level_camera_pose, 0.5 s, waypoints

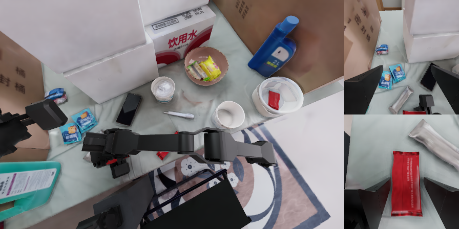R -251 579 11, -47 86 -18, -35 0 94, 59. L -354 306 113, -27 64 72, 94 0 35, 86. Camera 594, 0 95 32, 100 0 0
R437645253453586482465500594059 L412577278473564572594500535086

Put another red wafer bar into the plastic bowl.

R438646252454587482465501593049 L412576278
